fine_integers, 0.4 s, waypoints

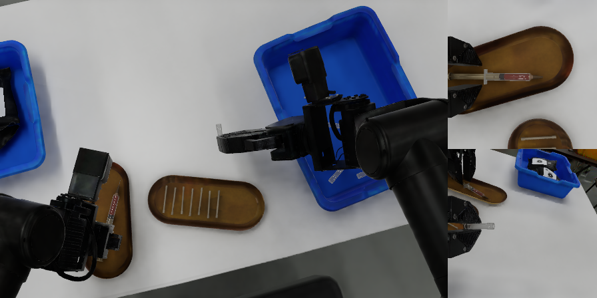R 436 -56 107, 26 71 -66, 22 -71 -67, 8. L 340 194 26, 0 0 -100, -46 -89 0, 26. Camera 255 -4 1021, 18 -5 -98, -25 -97 0
43564,-5627,10687,-23231,-1277,-4222,773,34048,19385,2557,-30517,7355,-29,2581

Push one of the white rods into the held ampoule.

43564,-5627,10687,-23233,-1269,-4225,0,34230,17640,5157,-29269,11259,-402,2715
